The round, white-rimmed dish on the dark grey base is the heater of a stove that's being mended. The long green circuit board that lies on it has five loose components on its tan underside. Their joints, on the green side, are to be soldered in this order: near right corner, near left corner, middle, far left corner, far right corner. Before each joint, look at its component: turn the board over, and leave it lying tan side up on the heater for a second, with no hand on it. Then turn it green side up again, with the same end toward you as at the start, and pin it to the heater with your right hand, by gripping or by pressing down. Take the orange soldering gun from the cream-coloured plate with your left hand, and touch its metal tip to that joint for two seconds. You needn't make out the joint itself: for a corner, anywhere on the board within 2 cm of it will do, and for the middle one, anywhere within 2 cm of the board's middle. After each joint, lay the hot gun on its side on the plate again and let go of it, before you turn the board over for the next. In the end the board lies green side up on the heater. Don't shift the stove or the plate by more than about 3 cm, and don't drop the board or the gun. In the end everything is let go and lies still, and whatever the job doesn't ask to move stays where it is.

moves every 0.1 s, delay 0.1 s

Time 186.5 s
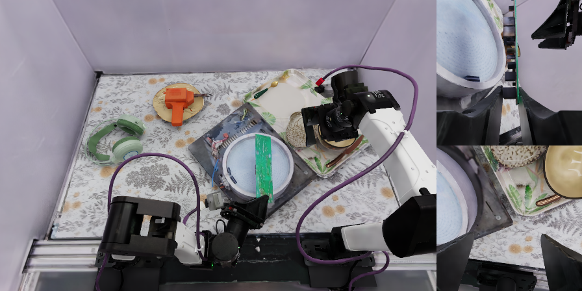C560 R572669354492591540599501516084 L525676315537498593558422476017

L478503507537497587490
L477500507537497589490
L477495507538497589490
L478490507538497589490
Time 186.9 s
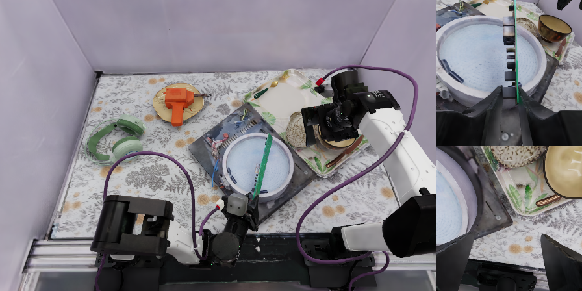C560 R572669354492591540599501516084 L520680317537498593593494463017

L480488505539497589490
L481488504539498590490
L483494503538498589490
L484500503537498589490
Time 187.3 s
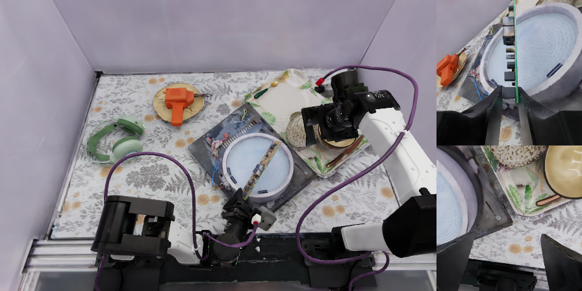C560 R572669354492591540599501516084 L515679319539498592568568473017

L487506502531498575490
L489510501524499559490
L491512499515499537490
L494512498507499518490
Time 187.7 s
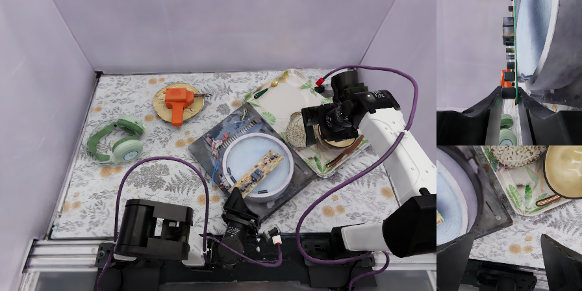C560 R572669354492591540599501516084 L512685320540502592508600494017

L497508498503499505490
L498507498
L498504498
L498502498
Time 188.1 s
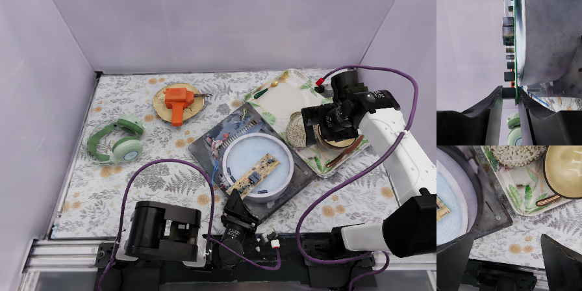C560 R572669354492591540599501516084 L511687320540503592502600496017

L498501498
L498501498
L498501498
L498501498
